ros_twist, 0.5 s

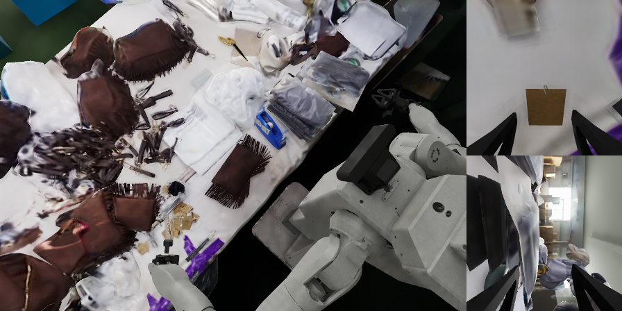R 168 -690 176, 97 24 0, 0 -1 100, 59. L 412 651 18, 0 0 -100, -77 -64 0, 59. Camera 260 341 1421, 19 -21 -96, -75 -66 -1

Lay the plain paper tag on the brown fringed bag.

right_twist: {linear: {x: 0.000, y: 0.000, z: 0.000}, angular: {x: 0.00, y: 0.00, z: 0.00}}
right_gripper: {position: 0.060}
left_twist: {linear: {x: -0.001, y: 0.005, z: -0.009}, angular: {x: 0.00, y: 0.00, z: 0.00}}
left_gripper: {position: 0.060}
